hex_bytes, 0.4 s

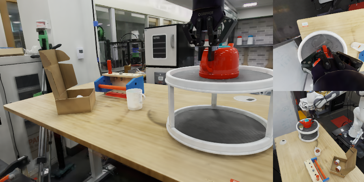R 180 47 486, 0 100 1, -70 -1 71, 23. Camera 288, -2 26 97, 100 6 0

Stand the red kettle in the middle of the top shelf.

7F68036AC7FA809807735
